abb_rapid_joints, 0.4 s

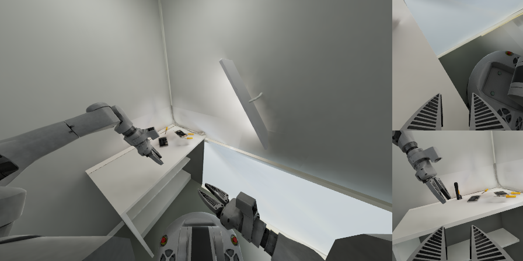R joints -129 -12 0 -136 10 1 36, 173 -12 120, 70 70 -15, 68 -72 -17, 40. L joints 27 71 41 -116 -23 60 -64, 361 237 113, 17 -37 -91, -90 -43 0, 46. Base. Camera -118 27 597, 86 -1 -51, 0 -100 0
T_ROB_R: MoveAbsJ [-129.0,-12.3,0.4,-135.7,10.1,1.1,35.9], vmax, fine, tool0;
T_ROB_R: g_MoveTo 39.7;
T_ROB_L: MoveAbsJ [27.5,71.3,40.5,-115.7,-22.7,59.7,-64.4], vmax, fine, tool0;
T_ROB_L: g_MoveTo 46.3;
Set_base [0.0,0.0,0.0];

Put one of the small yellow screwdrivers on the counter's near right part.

T_ROB_R: g_MoveTo 39.9;
T_ROB_L: g_MoveTo 46.4;
Set_base [19.6,0.1,-0.3];
